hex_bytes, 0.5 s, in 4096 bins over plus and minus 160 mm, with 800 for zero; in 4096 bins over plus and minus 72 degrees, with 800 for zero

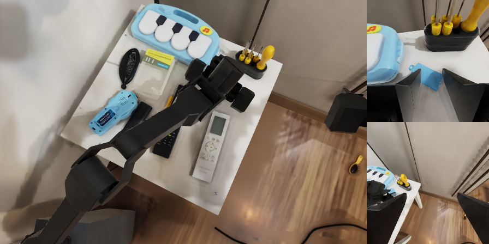R 332 462 173, 9 63 78, 99 -1 -11, 86. L 118 734 328, 36 71 61, 84 4 -54, 36. Camera 762, 0 96 26, 100 0 0

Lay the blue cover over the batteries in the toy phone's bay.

8008008008008008000007DC7E78E77FA7FE805963
